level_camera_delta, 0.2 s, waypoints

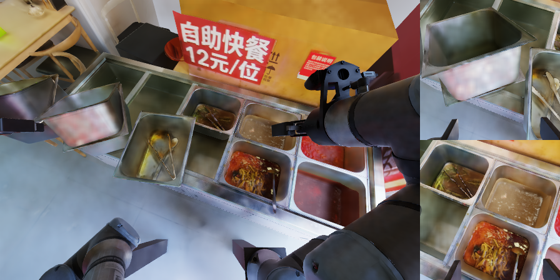R 212 382 215, -2 91 42, 100 0 5, 87. L -476 362 217, 1 88 47, 100 -2 2, 88. Camera 788, -1 90 45, 100 1 0

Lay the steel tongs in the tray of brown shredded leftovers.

R407547511486490496489
